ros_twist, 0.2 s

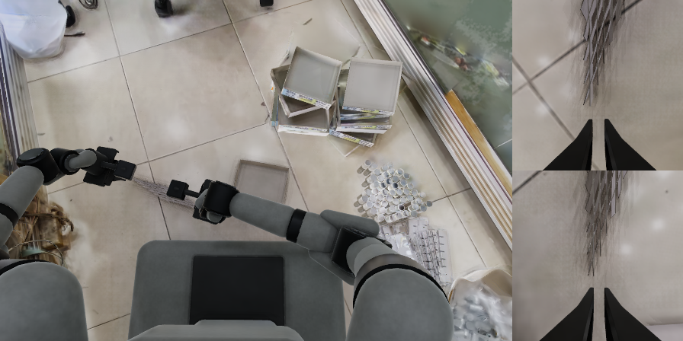R 295 105 55, 6 29 -95, 97 -25 -2, 9. L 374 350 51, -6 -29 -95, -97 24 -1, 10. Camera 123 -39 944, 30 1 -95, 2 -100 0

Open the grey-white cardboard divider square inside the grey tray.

right_twist: {linear: {x: -0.001, y: -0.001, z: -0.021}, angular: {x: -0.03, y: 0.01, z: 0.03}}
right_gripper: {position: 0.009}
left_twist: {linear: {x: 0.003, y: -0.004, z: -0.019}, angular: {x: 0.04, y: 0.03, z: -0.01}}
left_gripper: {position: 0.010}
